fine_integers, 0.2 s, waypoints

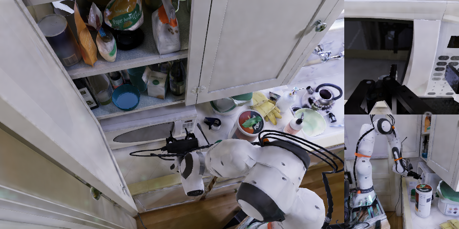R 584 -34 167, 82 -45 -35, -47 -88 1, 67. Camera 223 304 1314, 35 -29 -89, -64 -77 0
58384,-3407,16734,23021,-5675,15896,6742

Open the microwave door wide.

59428,-3533,16870,22934,-5849,15988,6723
